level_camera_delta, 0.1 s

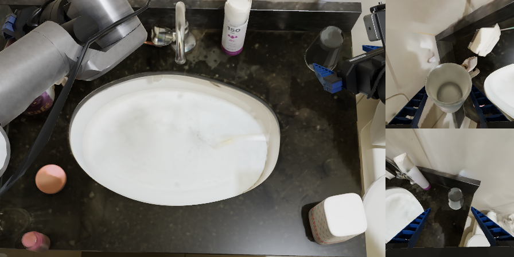R 269 872 412, -34 72 61, 91 10 40, 100. L -277 829 412, -59 77 24, 75 63 -18, 79. Camera 984, 0 95 31, 100 0 0

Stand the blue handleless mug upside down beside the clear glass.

R501504481504494507501 L533490492496504492481
